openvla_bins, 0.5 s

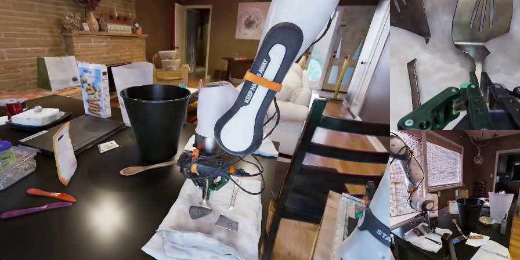R 36 200 652, -4 91 40, -95 -16 28, 11. Camera 479, 4 -91 -41

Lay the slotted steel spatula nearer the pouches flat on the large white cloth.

128 128 128 128 128 128 0
